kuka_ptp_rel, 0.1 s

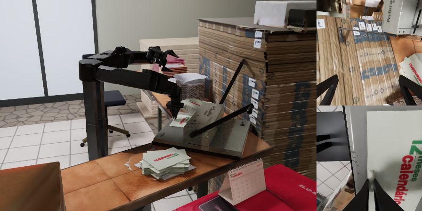R joints -87 5 113 -78 -85 14 66, 432 50 78, 0 1 -100, 100 -2 0, 8. L joints 69 -66 -48 142 34 -24 -81, 367 234 372, 94 -4 -34, -34 -1 -94, 99. Camera 942 -1669 807, -32 88 -34, 94 34 0

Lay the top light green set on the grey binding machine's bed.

R: PTP_REL {A1 0.05, A2 -0.05, A3 -0.05, A4 0.11, A5 0.02, A6 0.04, A7 0.04}
R: GRIP(3.2)
